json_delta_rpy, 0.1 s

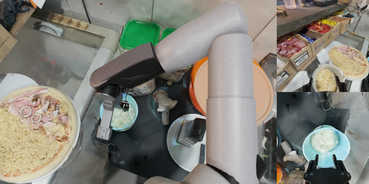R 354 -188 149, 5 -7 -100, 85 53 1, 44. L 365 421 451, 74 -33 -59, -40 -92 1, 70. Camera 123 -92 885, 29 -25 -92, -67 -74 0

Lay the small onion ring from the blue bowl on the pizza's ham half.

{"right": {"position": {"x": -1.1, "y": -1.2, "z": -1.9}, "grip": 0.63}}
